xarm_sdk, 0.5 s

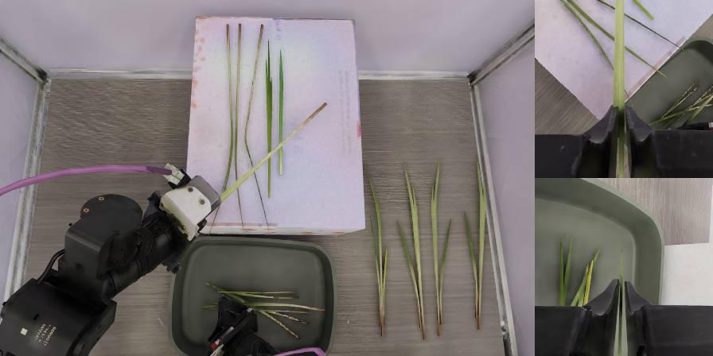R 196 76 109, 43 75 -51, 74 4 68, 5. L 347 96 297, 50 -54 -68, -72 -70 2, 5. Camera 298 -5 851, 21 -2 -98, -1 -100 2
right.set_servo_cartesian([195.6, 75.6, 109.2, 127.0, -32.2, 128.4])
right.set_gripper_position(51)
left.set_servo_cartesian([347.1, 95.8, 297.3, 178.0, -47.1, -44.4])
left.set_gripper_position(52)

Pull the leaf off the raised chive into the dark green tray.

right.set_servo_cartesian([192.1, 85.6, 80.9, 140.5, -39.4, 117.5])
right.set_gripper_position(19)
left.set_servo_cartesian([407.9, 97.8, 291.6, 179.3, -47.9, -6.4])
left.set_gripper_position(19)
